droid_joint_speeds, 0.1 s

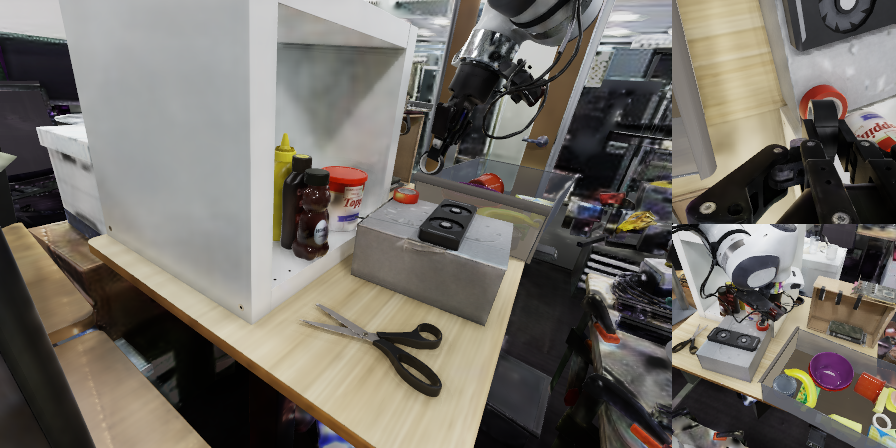R joints -30 -12 16 -143 28 137 -22, 482 -70 197, 21 22 -95, 15 96 25, 18. Camera 310 588 313, 46 -79 -40, -84 -54 10

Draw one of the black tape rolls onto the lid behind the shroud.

[0.16, 0.01, 0.04, -0.04, 0.42, -0.04, -0.08, 1.00]
